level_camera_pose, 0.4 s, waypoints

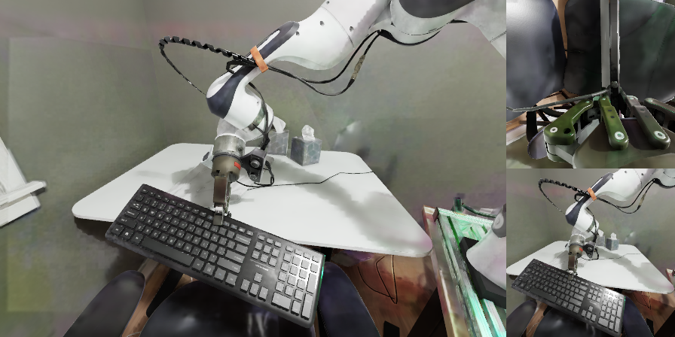R -76 309 372, -5 56 -82, 3 -82 -57, 19. Camera 440, 0 42 91, 100 -1 0
R481577343495556418503418443019

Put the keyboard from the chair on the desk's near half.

R495573354477555419485416448000
